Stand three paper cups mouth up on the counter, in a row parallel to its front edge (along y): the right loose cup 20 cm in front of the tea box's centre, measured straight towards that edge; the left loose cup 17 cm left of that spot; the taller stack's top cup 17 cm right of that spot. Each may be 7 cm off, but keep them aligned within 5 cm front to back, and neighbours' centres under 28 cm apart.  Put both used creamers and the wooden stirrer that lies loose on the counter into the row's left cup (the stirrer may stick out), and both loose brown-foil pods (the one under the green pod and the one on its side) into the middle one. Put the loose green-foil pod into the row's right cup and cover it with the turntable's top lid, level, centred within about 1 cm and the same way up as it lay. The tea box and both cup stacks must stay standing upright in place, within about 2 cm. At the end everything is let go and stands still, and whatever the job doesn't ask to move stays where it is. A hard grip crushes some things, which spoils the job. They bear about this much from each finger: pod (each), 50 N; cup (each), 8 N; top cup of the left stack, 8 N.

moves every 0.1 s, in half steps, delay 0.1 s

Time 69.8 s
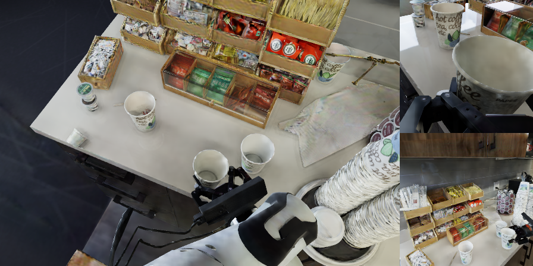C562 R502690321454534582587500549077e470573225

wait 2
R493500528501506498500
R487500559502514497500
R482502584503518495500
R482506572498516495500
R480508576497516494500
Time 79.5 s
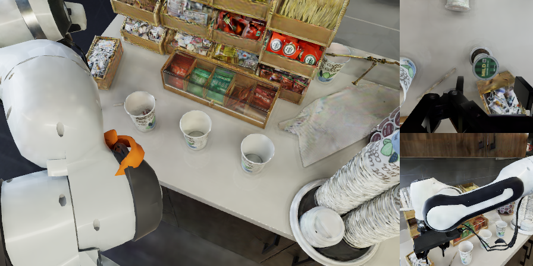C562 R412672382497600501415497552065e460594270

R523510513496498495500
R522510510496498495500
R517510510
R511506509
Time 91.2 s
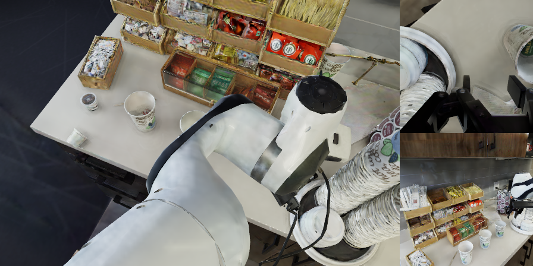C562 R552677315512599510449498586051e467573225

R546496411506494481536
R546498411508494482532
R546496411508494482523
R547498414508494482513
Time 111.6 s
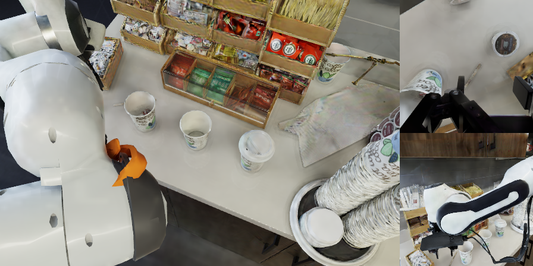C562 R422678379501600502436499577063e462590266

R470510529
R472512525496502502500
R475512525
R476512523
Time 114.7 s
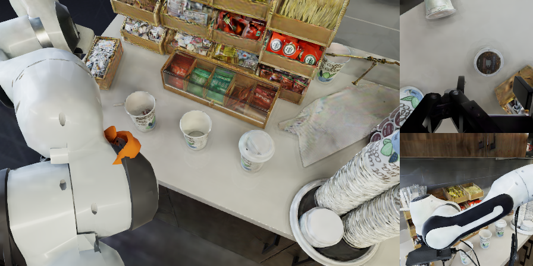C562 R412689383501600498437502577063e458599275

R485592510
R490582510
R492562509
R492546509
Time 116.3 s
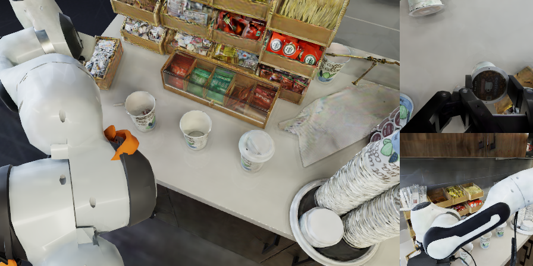C562 R413687385501600502437499578047e458598274

R585380452494492503490
R588412446494492503490
R585444443494492503490
R583462439493492505490
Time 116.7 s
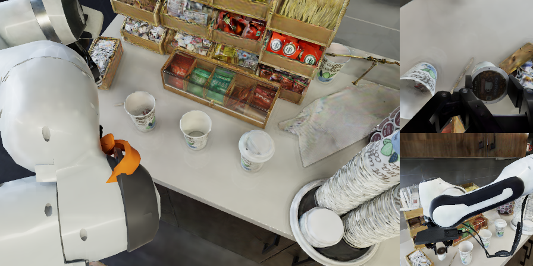C562 R426671382501600502436499577047e460590265

R582472436494492503490
R584476437494492503490
R585480436495492504490
R584482437496492502490
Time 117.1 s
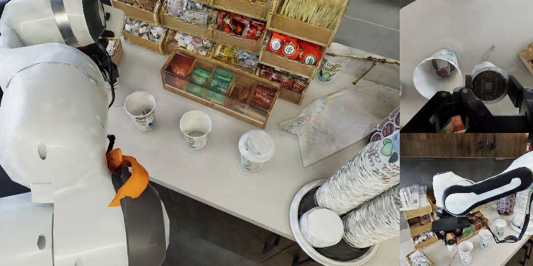C562 R438668377500600501435500576047e463586260

R585486440498492503490
R585490443499492502490
R584494444501492503490
R585498447501492503490
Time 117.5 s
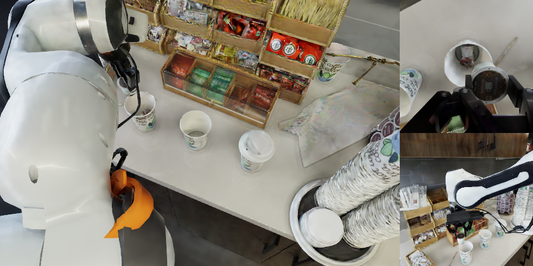C562 R453667370501600499433501574047e465582252

R583502446500492504490
R582504448500492504490
R581508450502492505490
R581508450502492504490
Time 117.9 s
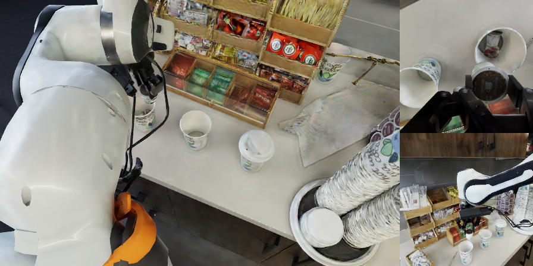C562 R467668365501600499431501572047e466579247

R580508451502492504490
R579508450502492504490
R572508454502492504490
R563506458502494504490
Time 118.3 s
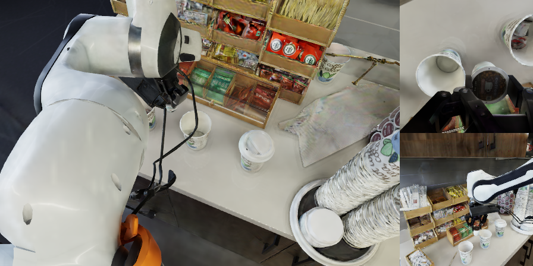C562 R481670360501600499429501571047e467577243

R550504464502494504490
R529500473502494504490
R520498477502494504490
R516498479502494504490
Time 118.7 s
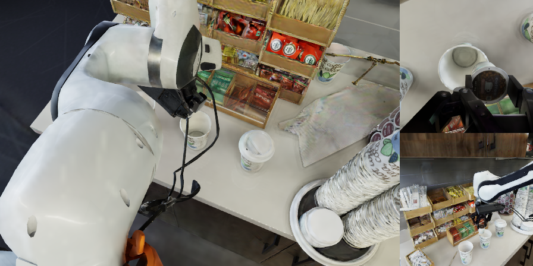C562 R489672356501600499428501570047e467577241

R515498481502496504490
R517498482502496505490
R514498483502496505490
R513498485502496505490
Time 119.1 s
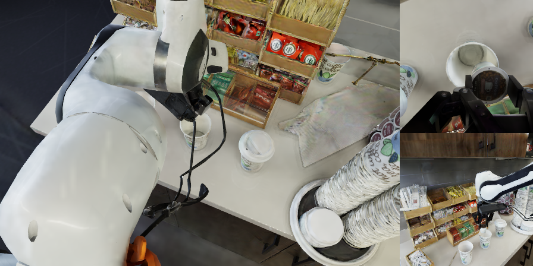C562 R492672355501600499428501569047e467577240

R512498486
R511496485
R507496488
R501496489
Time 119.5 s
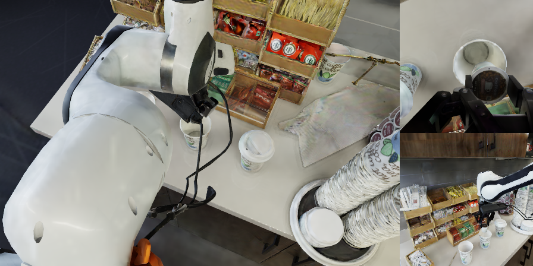C562 R495673354500600498428501569047e468577240

R496494491
R493494492
R493494492
R493494492
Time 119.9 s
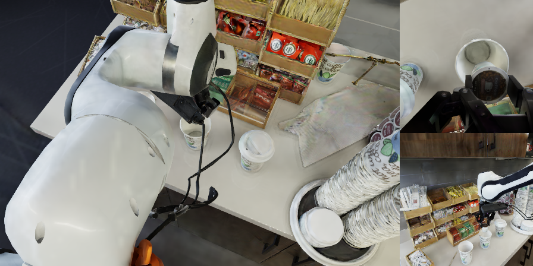C562 R495673353500600498428501569047e468576240

R495494493
R497496494
R497498498
hold
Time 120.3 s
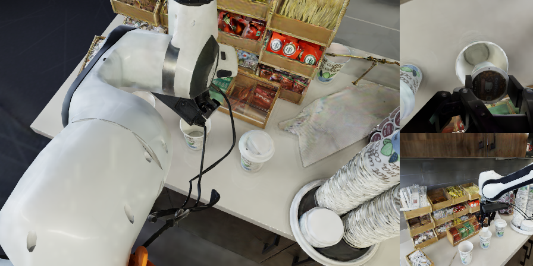C562 R494672352499600499427499568047e467576239

hold
hold
hold
hold
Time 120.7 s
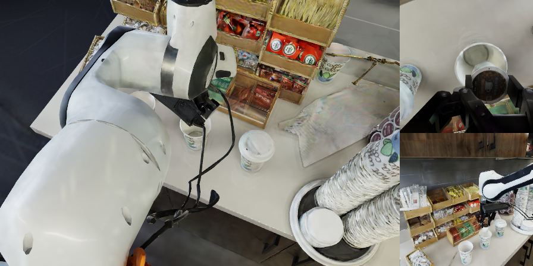C562 R494672352499600500427499568047e467576238

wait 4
R501524503
R502546504
R503566502
R503576502
R504572500
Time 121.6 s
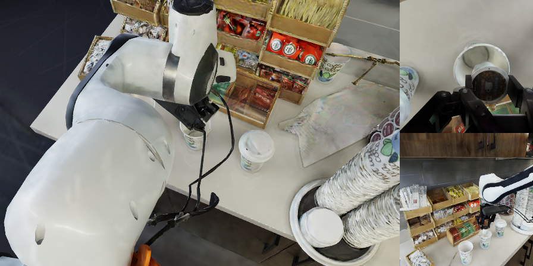C562 R494679352498600500427498568047e468577240

R506564501
R507546499
R510532499
R510518499498500495514
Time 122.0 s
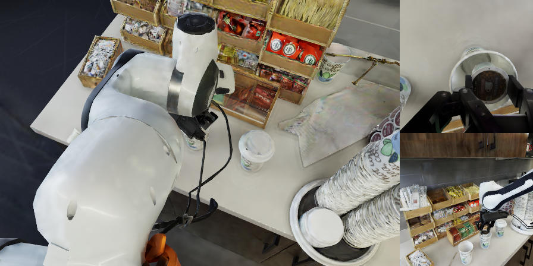C562 R493687353496600500427497568047e470578242

R510510499499500493505
R510506499499500493505
R511504497497500494500
R509482496497500494500
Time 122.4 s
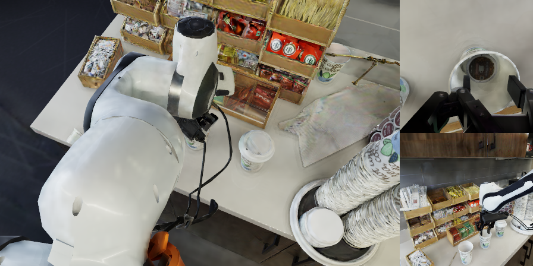C562 R493687353496600501426497568051e470578243

R509460496497500494500
R499440497
R491424495
R463432493
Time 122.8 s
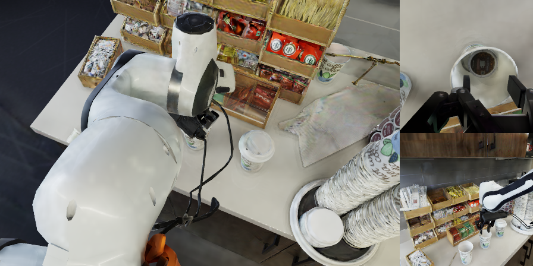C562 R494684353498600501426498567051e469577242

R433444492497498498500
R410468493
R399484491496498500500
R397496487495498502500
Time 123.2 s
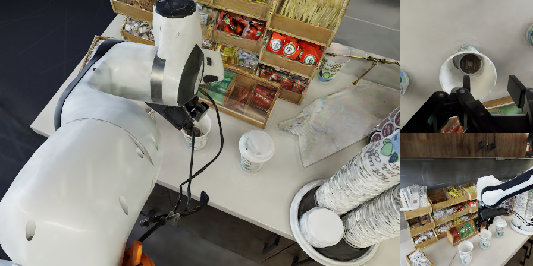C562 R486677354500600502425499566051e466576239

R401502483
R404502482495498502500
R407502482
R406500483
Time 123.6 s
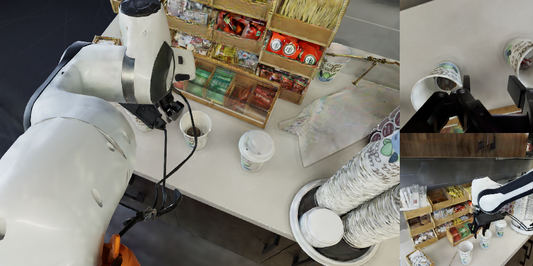C562 R470678354499600500423499564051e463576239

R404500482497500501500
R403500484498498499500
R405500485
R406500488500498500510
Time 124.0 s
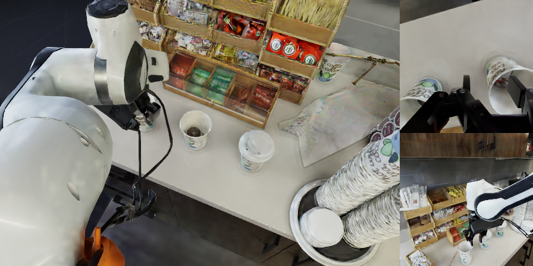C562 R458679354499600499422500562051e461576239

R409502490500498500510
R410502493500500500507
R409504494500500500500
R408506496
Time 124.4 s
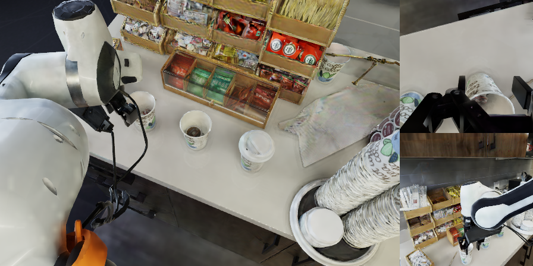C562 R442679352499600499420499561061e458575239

R407510498500498500500
R408512501
R410512504501498498500
R438508508
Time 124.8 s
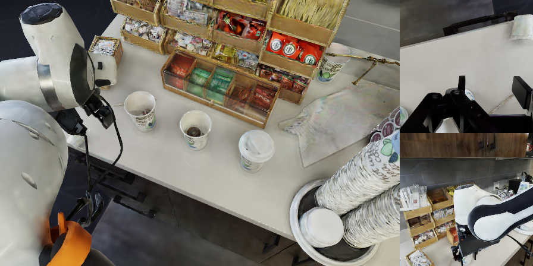C562 R428680351498600500419499559061e456576240

R441506510499498497500
R446504513
R445504515
R458502513
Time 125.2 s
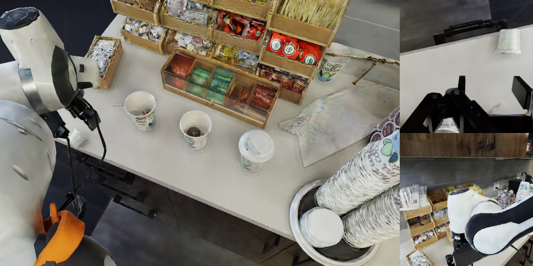C562 R420681351499600500419499558061e456576241

R463502513
R468500512498500499500
R469500510
R469500510
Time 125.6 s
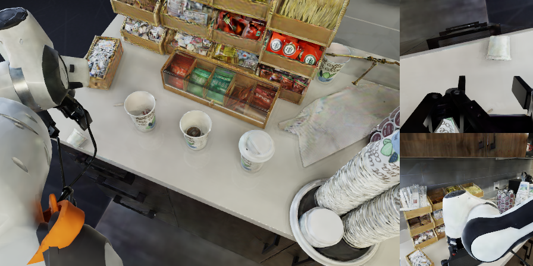C562 R415682351498600500418498558061e455577243

R472500509
R472500509499500497500
R474500509
R474500509
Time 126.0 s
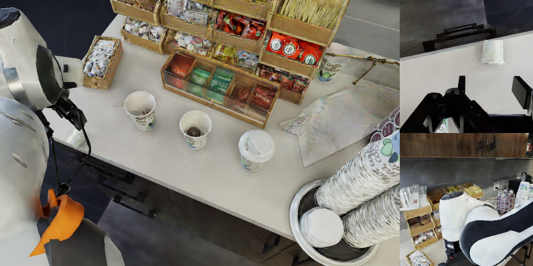C562 R412682351498600500418498557061e455577244

R482500508
R488500509
R492500509
R492498509
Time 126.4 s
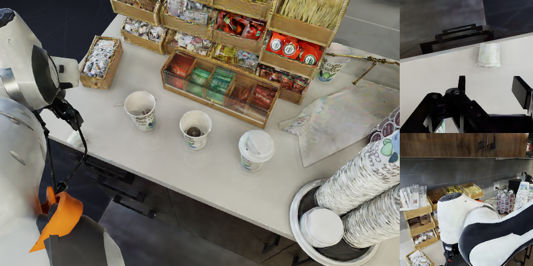C562 R410682351498600500418498557061e455578245

R492498509
R493498508
R494500506
hold
hold
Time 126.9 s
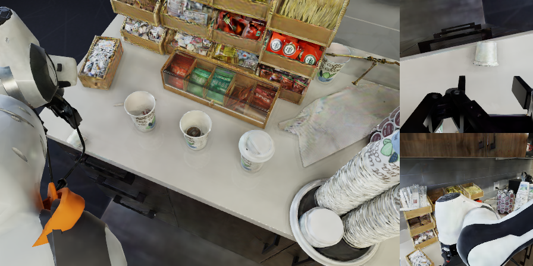C562 R409682352499600500418499557061e455578246

R503498499
R504498498
R504498498
hold
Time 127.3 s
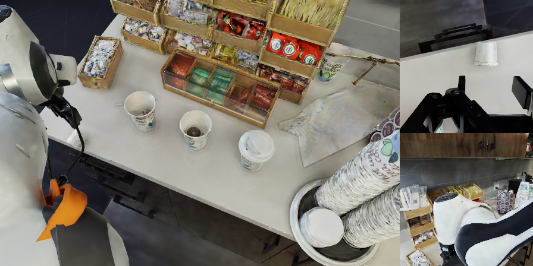C562 R409682352499600499418499558061e455579247

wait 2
R492522498
R486548497
R479572497
R473588499502502501500
R476594502
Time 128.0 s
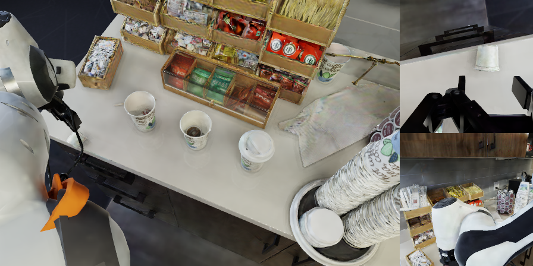C562 R407688351500600498418501558061e455580250

R478594502
R485588503
R487582502
R492572502
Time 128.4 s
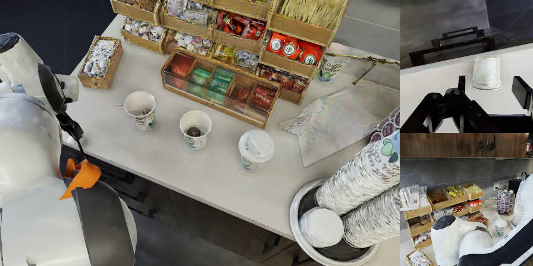C562 R405700351501600498419502558061e455583256

R494564503
R495548502
R495534502
R495520502505502503460
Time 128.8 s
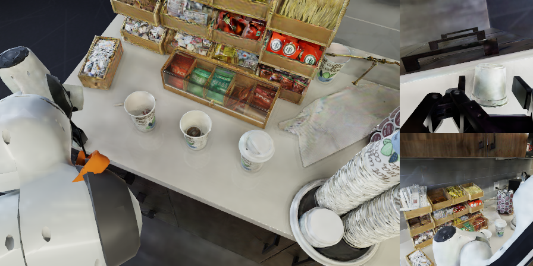C562 R405709351500600497419502558061e456586260

R495510502505502503460
R497506501505502503460
R497504501505502503460
R497504501505500503460
